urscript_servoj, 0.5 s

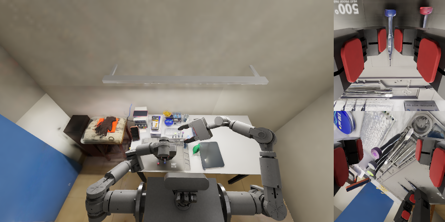R joints 21 85 -47 -63 -11 -37 -111, 559 -78 95, 18 60 -78, -76 -42 -49, 106. L joints -136 -109 160 -95 -38 121 90, 359 90 24, 9 0 -100, 5 100 1, 26. Camera -59 67 1219, 63 1 -78, 1 -100 0
servoj([0.3651, 1.4891, -0.8122, -1.0917, -0.2002, -0.6523, -1.9289]) # right
rq_move(0) # right
servoj([-2.3794, -1.9033, 2.7956, -1.6515, -0.6691, 2.1059, 1.5741]) # left
rq_move(193) # left

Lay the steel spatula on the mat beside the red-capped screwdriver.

servoj([-2.5350, -1.9305, 2.6523, -1.6249, -0.8371, 2.2005, 1.5271]) # left
rq_move(0) # left
